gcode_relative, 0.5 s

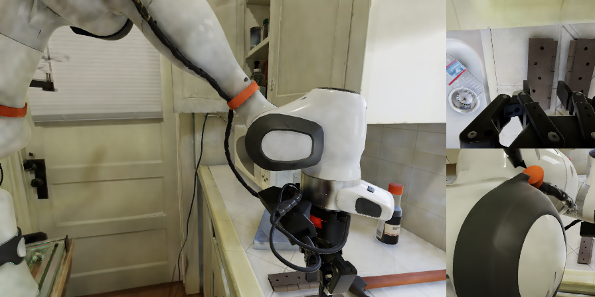R 543 -300 44, 0 1 -100, 33 94 1, 43. Camera 236 -530 366, 44 88 -19, 89 -45 0

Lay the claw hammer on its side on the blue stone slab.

G91 G1 X114.7 Y-12.7 Z14.2 A-5.3 B-14.7 C-0.1 S57.7
